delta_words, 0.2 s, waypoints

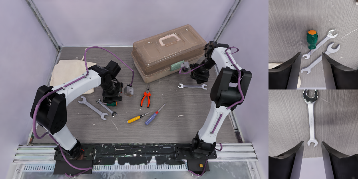R 371 779 510, -23 97 3, 8 -1 100, 42. L -140 776 386, 23 97 1, -1 1 -100, 49. Camera 864, -1 87 49, 100 1 0

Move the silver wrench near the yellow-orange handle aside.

R left 4 up 5 away 1 ccw 1 close 1 L right 5 near 1 cw 1 tipright 1 close 1
